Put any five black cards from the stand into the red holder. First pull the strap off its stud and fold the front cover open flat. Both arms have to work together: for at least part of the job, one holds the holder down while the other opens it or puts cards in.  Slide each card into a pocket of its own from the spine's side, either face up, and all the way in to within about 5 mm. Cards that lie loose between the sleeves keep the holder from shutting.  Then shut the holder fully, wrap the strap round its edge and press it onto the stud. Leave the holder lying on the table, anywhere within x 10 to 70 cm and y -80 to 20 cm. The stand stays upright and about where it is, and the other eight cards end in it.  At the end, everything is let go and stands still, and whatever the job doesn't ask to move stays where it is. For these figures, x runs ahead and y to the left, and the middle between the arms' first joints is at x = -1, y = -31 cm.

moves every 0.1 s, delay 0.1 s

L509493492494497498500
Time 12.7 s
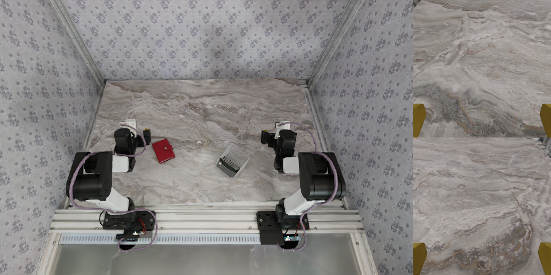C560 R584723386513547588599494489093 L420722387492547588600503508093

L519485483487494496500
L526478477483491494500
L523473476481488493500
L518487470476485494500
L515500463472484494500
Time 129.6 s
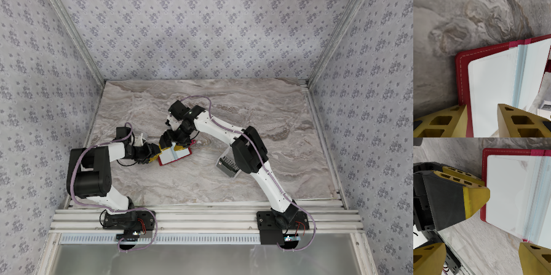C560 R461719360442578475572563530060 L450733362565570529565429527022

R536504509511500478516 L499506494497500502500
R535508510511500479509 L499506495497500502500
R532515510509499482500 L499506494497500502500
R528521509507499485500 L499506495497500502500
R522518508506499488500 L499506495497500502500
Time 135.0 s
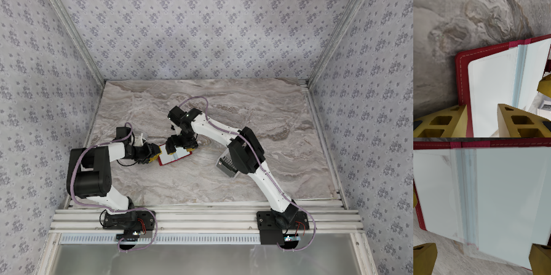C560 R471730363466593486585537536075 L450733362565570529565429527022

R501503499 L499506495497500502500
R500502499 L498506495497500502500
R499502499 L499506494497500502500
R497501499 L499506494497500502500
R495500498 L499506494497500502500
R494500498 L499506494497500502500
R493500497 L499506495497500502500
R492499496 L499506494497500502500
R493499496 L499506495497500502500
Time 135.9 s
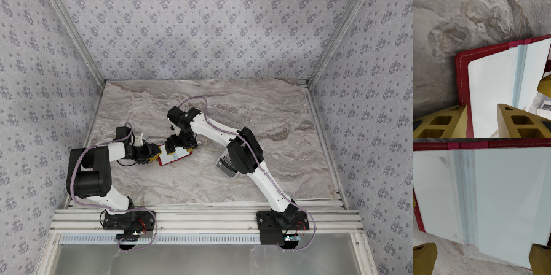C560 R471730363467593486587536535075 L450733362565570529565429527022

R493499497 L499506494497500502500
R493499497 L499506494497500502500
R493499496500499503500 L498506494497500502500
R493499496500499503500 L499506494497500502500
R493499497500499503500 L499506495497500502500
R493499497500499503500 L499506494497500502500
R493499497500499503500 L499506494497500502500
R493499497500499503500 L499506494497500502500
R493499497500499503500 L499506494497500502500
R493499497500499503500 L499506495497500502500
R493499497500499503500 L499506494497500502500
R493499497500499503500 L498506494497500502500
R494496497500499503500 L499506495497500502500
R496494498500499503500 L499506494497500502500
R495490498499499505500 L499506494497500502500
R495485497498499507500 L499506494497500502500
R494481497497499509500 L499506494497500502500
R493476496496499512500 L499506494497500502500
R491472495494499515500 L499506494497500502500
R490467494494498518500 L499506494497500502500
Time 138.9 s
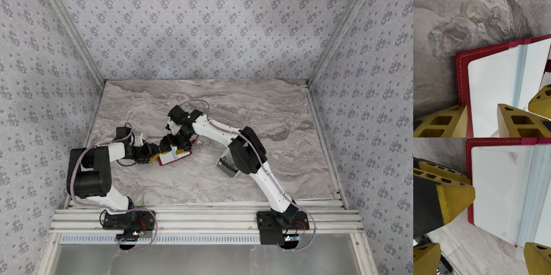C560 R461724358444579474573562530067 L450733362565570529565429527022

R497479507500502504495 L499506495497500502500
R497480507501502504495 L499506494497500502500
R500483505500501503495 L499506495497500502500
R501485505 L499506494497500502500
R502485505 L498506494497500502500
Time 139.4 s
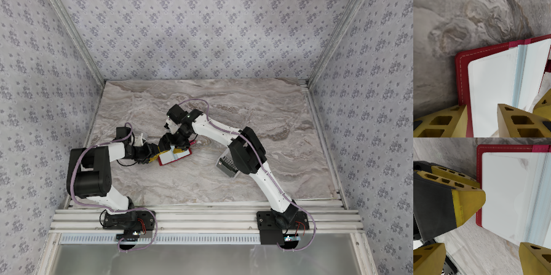C560 R460723358443578475572563530059 L450733362565570529565429527022

R503484506 L498506495497500502500
R503483505 L499506494497500502500
R503484505 L499506494497500502500
R503487503 L499506494497500502500
R504489503 L499506494497500502500
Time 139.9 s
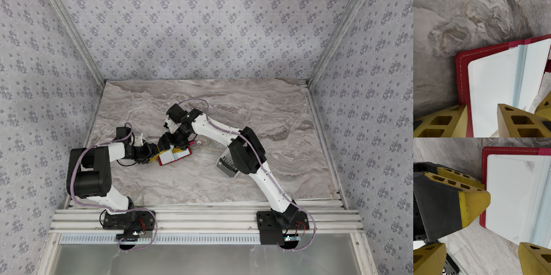C560 R459722359442577474571564530059 L450733362565570529565429527022

R504490503 L499506494497500502500
R503491503 L499506494497500502500
R502491501 L498506494497500502500
R500492500 L498506494497500502500
R500492500 L499506495497500502500
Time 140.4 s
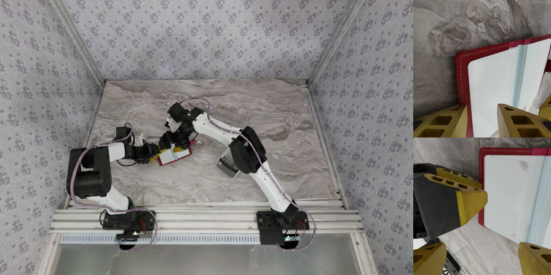C560 R460721359442577474571564529059 L450733362565570529565429527022

R499493500 L499506494497500502500
R499495500 L498506494497500502500
R500498499 L499506494497500502500
R500500500 L499506494497500502500
L498506494497500502500
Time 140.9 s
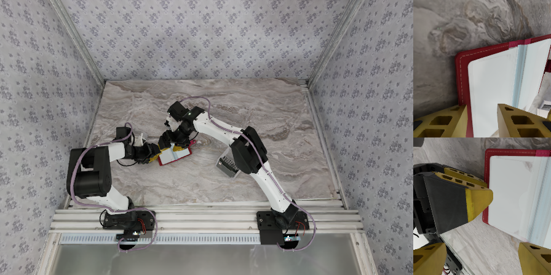C560 R460719359441577475571564530059 L450733362565570529565429527022

R500502499 L498506494497500502500
R500502499 L499506494497500502500
R500502499 L499506494497500502500
L499506494497500502500
R500502500 L498506494497500502500
L498506494497500502500
L499506494497500502500
R511502502502500494500 L499506494497500502500
R522501505505501489500 L498506494497500502500
R531500507507500484517 L499506494497500502500
R537498511510500481517 L499506494497500502500
R535504514509500484510 L499506494497500502500
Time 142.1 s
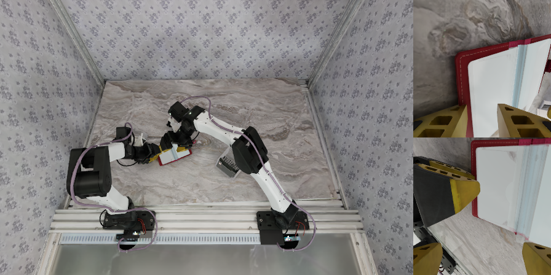C560 R464720359448582476576557531071 L450733362565570529565429527022

R533511514508500487500 L498506494497500502500
R527514512506500490500 L498506494497500502500
R520520507503500491500 L499506494497500502500
R513522503502500493500 L499506494497500502500
R509523501502500495500 L498506494497500502500
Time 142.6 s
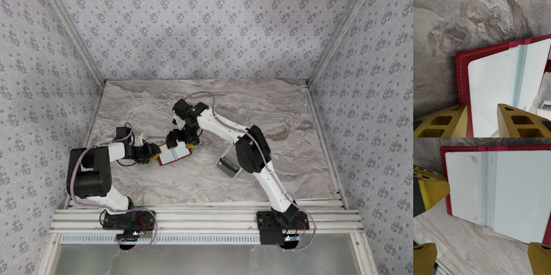C560 R472721363455588482581548534075 L450733362565570529565429527022

R508521501501500495500 L499506494497500502500
R504516503503500497500 L499506494497500502500
R500513505503499498500 L499506494497500502500
R501514504503499498500 L499506494497500502500
R501515504503500497500 L498506494497500502500
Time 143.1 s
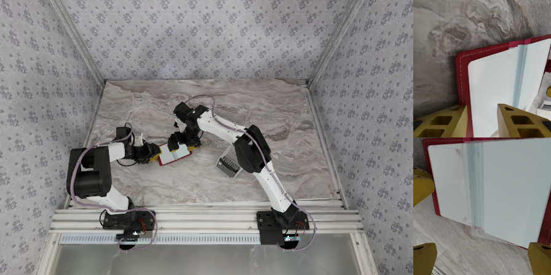C560 R473725362458589481582546533075 L450733362565570529565429527022

R501517504502500497500 L498506494497500502500
R502518503502500497500 L499506494497500502500
R503520502501500496500 L499506494497500502500
R503520502501500496500 L499506494497500502500
R503518502501500496500 L499506494497500502500
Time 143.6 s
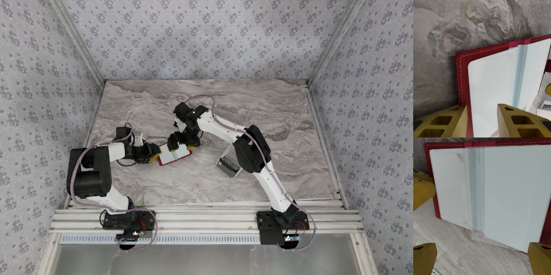C560 R472725363457588482582547534075 L450733362565570529565429527022

R503518502501500496500 L498506494497500502500
R504518501501500496500 L499506494497500502500
R504518501501500496500 L499506494497500502500
R504518501501500496500 L498506494497500502500
R503515501501500496500 L498506494497500502500
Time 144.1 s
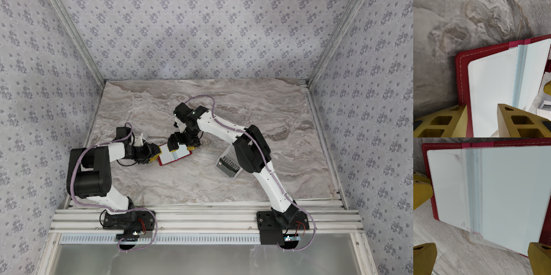C560 R473726363457589483582546534075 L450733362565570529565429527022

R502512501 L499506494497500502500
R501511500 L499506494497500502500
R501511498 L498506494497500502500
R500509498 L499506494497500502500
R500506498 L499506494497500502500
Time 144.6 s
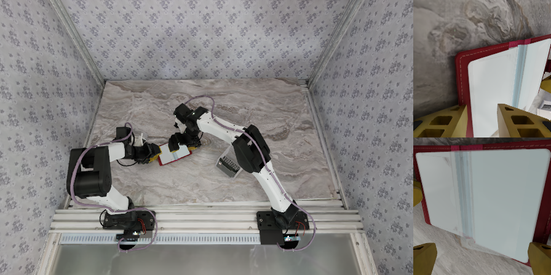C560 R473728364459590484583544534075 L450733362565570529565429527022

R500503498 L498506494497500502500
L498506494497500502500
L499506494497500502500
L499506494497500502500
R499500499 L499506494497500502500
R497500498 L499506494497500502500
R496500498 L498506494497500502500
R495500498 L498506494497500502500
R495499499 L499506494497500502500
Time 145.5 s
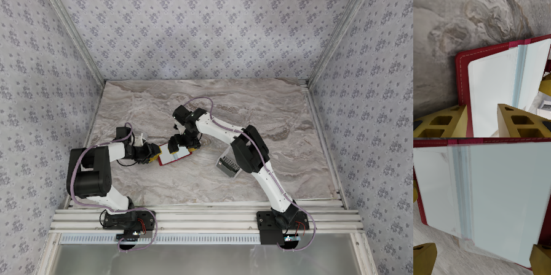C560 R473730363460590483583543535075 L450733362565570529565429527022

R495499499 L499506494497500502500
R495499500 L498506494497500502500
R495499500 L498506494497500502500
R496499500 L499506494497500502500
R496499501 L499506494497500502500
R496499501 L499506494497500502500
R496499501 L499506494497500502500
R498499501 L498506494497500502500
L498506494497500502500
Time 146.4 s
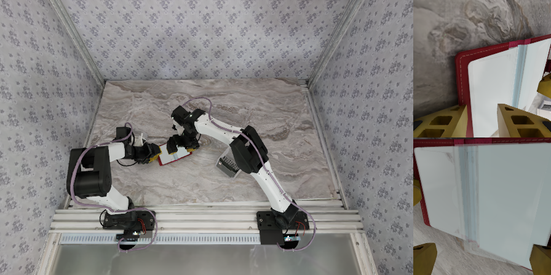C560 R472730362460590483583543535076 L450733362565570529565429527022

L499506494497500502500
L499506494497500502500
L499506494497500502500
L498506494497500502500
L499506494497500502500
R499499500 L499506494497500502500
R498499499 L498506494497500502500
R497499499 L498506495497500502500
R495499498 L499506494497500502500
R495499498 L499506494497500502500
R494499498 L498506494497500502500
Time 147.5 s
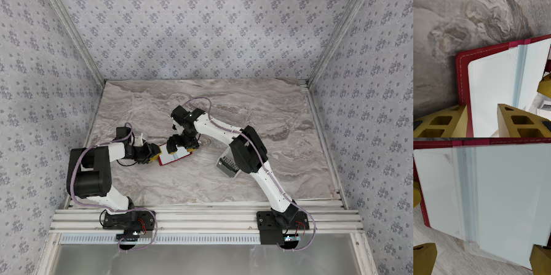C560 R471730362461590483584543534076 L450733362565570529565429527022

R494498498 L499506494497500502500
R495499497 L499506494497500502500
R495498497 L499506494497500502500
R495498497 L498506494497500502500
R495498498 L498506494497500502500
R495499498 L499506494497500502500
R495498498 L499506494497500502500
R495498498 L499506494497500502500
R495498498 L499506494497500502500
R495498498 L498506494497500502500
R495499498 L498506494497500502500
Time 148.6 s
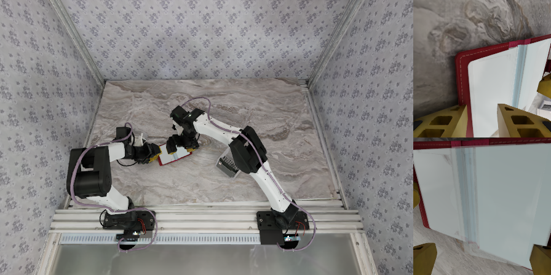C560 R471730362461591484584542534076 L450733362565570529565429527022

R495498498 L499506494497500502500
R496498498 L499506494497500502500
R496498499 L499506494497500502500
R496498498 L498506494497500502500
R496498499 L499506494497500502500
R496498499 L499506494497500502500
R496498499 L499506494497500502500
R496498499 L499506494497500502500
R496499499 L499506494497500502500
R497497499 L498506494497500502500
R497496499 L499506494497500502500
R497494499499499503500 L499506494497500502500
R497492499499499504500 L499506494497500502500
R497490499498499505500 L498506494497500502500
R496487498498499506500 L499506494497500502500
R496485498498499507500 L499506494497500502500
R495483498497499507500 L499506494497500502500
R494481497497499508500 L498506494497500502500
R494478497497499509500 L498506494497500502500
R494478497497499509500 L499506494497500502500
R494479497497499509500 L499506494497500502500
R494479497497499509500 L499506494497500502500
R494479497497499509500 L499506494497500502500
R494479497497499509500 L499506494497500502500
R494479497497499509500 L499506494497500502500
R494480497498499508500 L499506494497500502500
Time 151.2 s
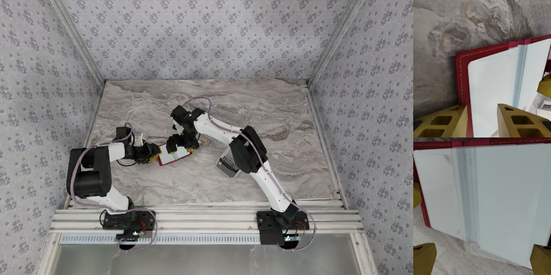C560 R471730362460590483584543533076 L450733362565570529565429527022

R494480497499499507500 L499506494497500502500
R494481497499499506500 L498506494497500502500
R494484497499499505500 L498506494497500502500
R495489497499499504500 L499506494497500502500
R495492498499499504500 L499506494497500502500
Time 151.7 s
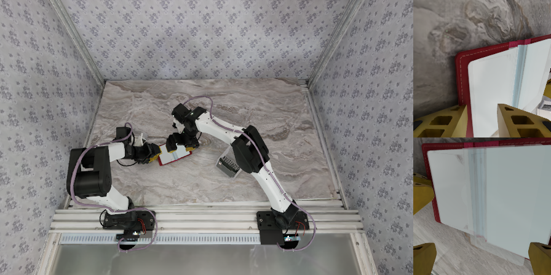C560 R471726362457588482582547533076 L450733362565570529565429527022

R495493498499499503500 L499506494497500502500
R496493498499499503500 L499506494497500502500
R496494498 L499506494497500502500
R496494498 L498506494497500502500
R496494498 L498506494497500502500
R496494498 L499506494497500502500
R496494498 L499506494497500502500
R496494498 L499506494497500502500
R496495498 L499506494497500502500
R496494498 L499506494497500502500
R496495498 L499506494497500502500
R496495498 L499506494497500502500
R496493498499499503500 L499506494497500502500
R495491498499499504500 L499506494497500502500
R494488497499499505500 L499506494497500502500
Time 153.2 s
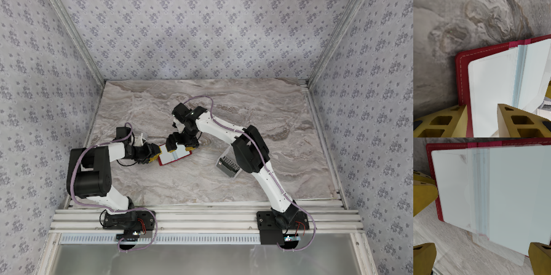C560 R471726362456588481582548532076 L450733362565570529565429527022

R493487496499499505500 L499506494497500502500
R491487496498499505500 L499506494497500502500
R491490496498499505500 L499506494497500502500
R492494497498500503500 L499506494497500502500
R492496497 L499506494497500502500
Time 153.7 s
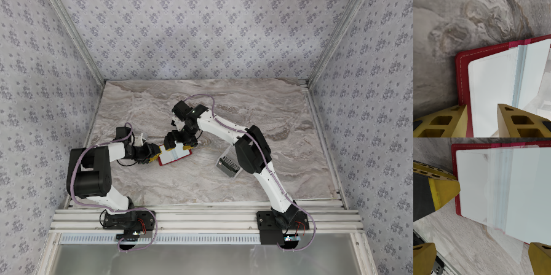C560 R468720361449584479577555532076 L450733362565570529565429527022

R493499497499500500500 L498506494497500502500
R496503498500501498500 L499506494497500502500
R503508502499503495500 L499506494497500502500
R507511504499504493500 L499506494497500502500
R513514508499505491500 L499506494497500502500
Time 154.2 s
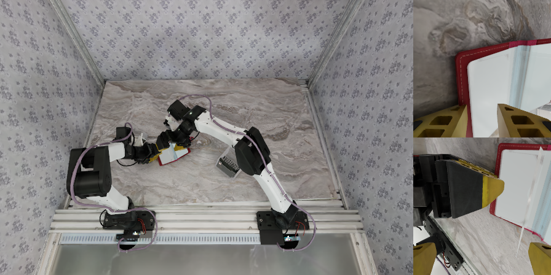C560 R459714356440576475567565535076 L450733362565570529565429527022

R517516512500506489500 L499506494497500502500
R520518514501506488500 L499506494497500502500
R521519515501506487500 L499506494497500502500
R521519515501506487500 L499506494497500502500
R521519515501506487500 L499506494497500502500
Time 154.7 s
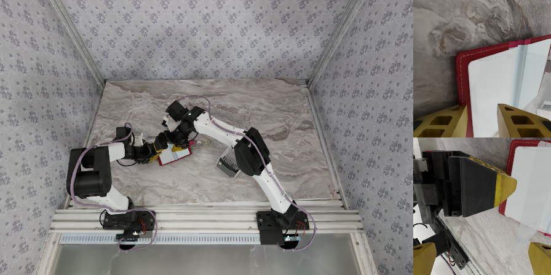C560 R458713356439574474566567534076 L450733362565570529565429527022

R521519514501506487500 L499506494497500502500
R520521511501506487500 L499506494497500502500
R519521510500505488500 L499506494497500502500
R514518507500504491500 L499506494497500502500
R509511503501502494500 L499506494497500502500
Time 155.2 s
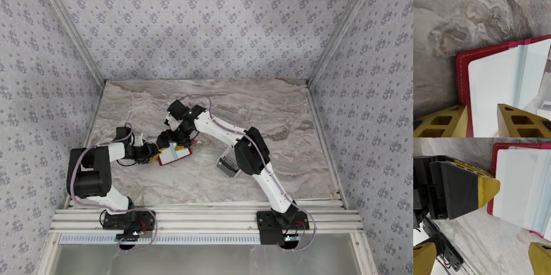C560 R462716358443579476572562532076 L450733362565570529565429527022

R504504500501501497500 L499506494497500502500
L499506494497500502500
R500499498 L499506494497500502500
R499499498 L499506494497500502500
R499499498 L499506494497500502500
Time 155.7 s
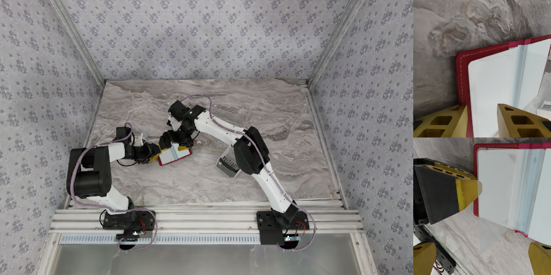C560 R464718359446581478575558531076 L450733362565570529565429527022

R500498498 L499506494497500502500
R500499499 L499506494497500502500
L499506494497500502500
L499506494497500502500
L499506494497500502500
L499506494497500502500
L499497495497499502500
R499498499 L500488496497499502500
R494499501499500504495 L500482496497499502500
R489501502498500507495 L499476496498499502500
R483502503497499508495 L494474496
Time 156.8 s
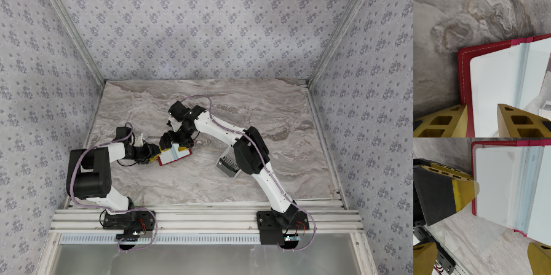C560 R464719359446581477575559530072 L449733360563573527567432530022

R477503504497499509495 L491471500
R474506504497499508495 L479473497503501499500
R473508505498499507495 L468476493504501499500
R475506505499500506495 L466477491505502499500
R473505502500499506495 L482477493506505498500
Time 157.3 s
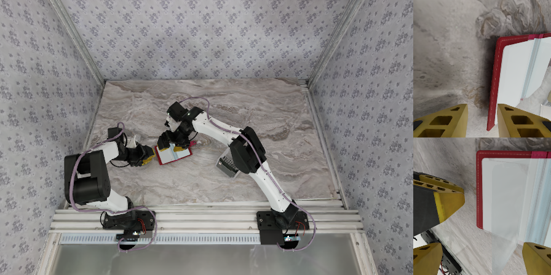C560 R459721360442577475572563528065 L441732357560575526567434536022

R470506499500499505495 L497477498507506497500
R470510498500498505495 L504477503507506497500
R472514497500499504495 L505477506507504497500
R480511498500499503495 L504477507507503497500
R485506501501499503495 L503477509507502497500
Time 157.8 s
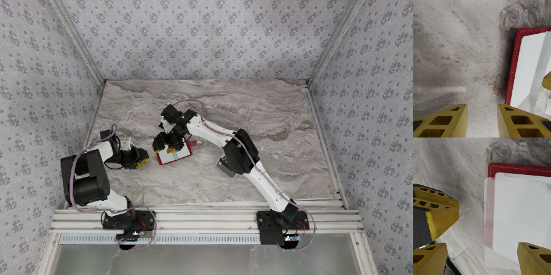C560 R452725360441576474571565528057 L437731354560576524568435534022

R494490502501499504495 L503480508506502497500
R501479501501499504495 L503488504504501497500
R516478504501499504495 L502495500
R528477505501499504495
R534474508502499504500
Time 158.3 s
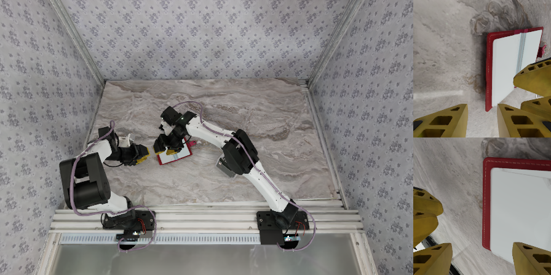C560 R454727358442577472572564526048 L439726356563572527567431528022

R521471512505498507500
R515473510505497508500 L506499504500499501528
R512478505505496507500 L512498507500500501528
R513481503504496506500 L515498509500499501515
R510480504504496506500 L513499510
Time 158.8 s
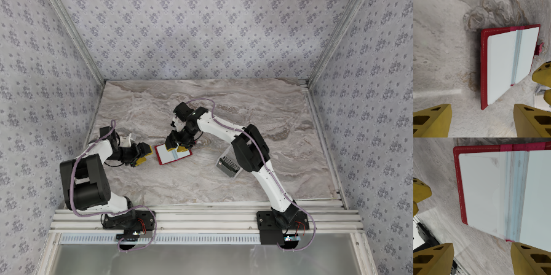C560 R466724361442577473573564524047 L441725356564572526566431528049

R509479507504497507500 L509499512500497502500
R508480505504498506500 L507500512501497502500
R507481503503497506500 L506500512501497502500
R505480503504497506500 L504500513502497503500
R505480504504497506500 L504500513502497503500
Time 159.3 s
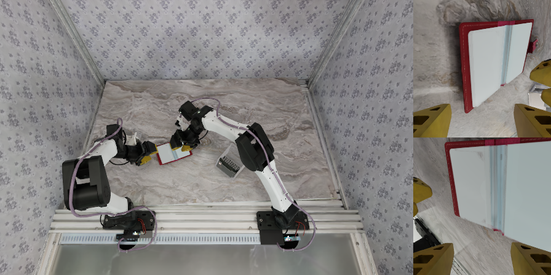C560 R470723362442576473572564525047 L446724357566571524565430529050

R505481503504498506500 L503500512502497503500
R503481503503498505500 L501500512502497504500
R499482502503498505500 L498500511502497504500
R497482502503497506500 L497500510503497504500
R497482502503497506500 L496500510503498504500
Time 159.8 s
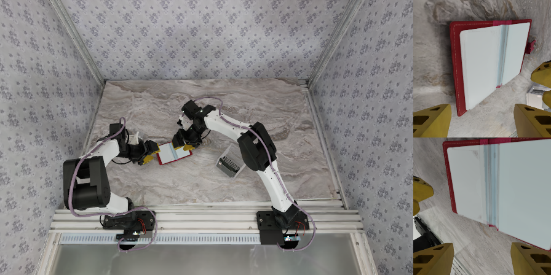C560 R472722362442577473573564525047 L448724357566571524565430530050

R497482502503497505500 L497500510503498504500
R498484502503498505500 L497501510503498503500
R498486502503499504500 L497500509503498503500
R498490502502500503500 L498500507502499502500
R498496501 L499500504
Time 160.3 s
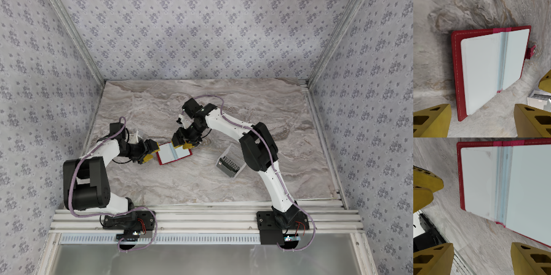C560 R472718362439575473569567528047 L447724359564573526566431530050

R499502501 L500500502
R499503502
R499503501
R500503501
R500503501
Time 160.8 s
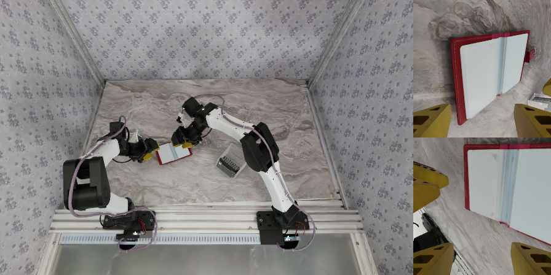C560 R471717363438574474568567529047 L447724360563573528567432529050

R500504500
R501504500
R501504500
R501504499
R507497497502495498500
R513490494504489498500
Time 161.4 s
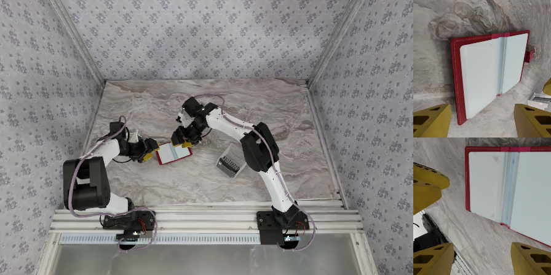C560 R471717363437574474568568530047 L447724360563573528567432529050

R517488492507482498500
R519486492510478498500
R521490490511475497540
R524496487511473496540
R528501486511472494528
